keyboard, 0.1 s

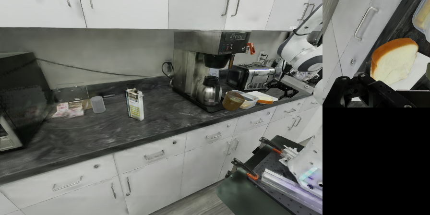R 702 334 757, -13 89 45, -76 -37 53, 83. Camera 619, 0 48 88, 100 1 0

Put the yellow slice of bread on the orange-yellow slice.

> x1
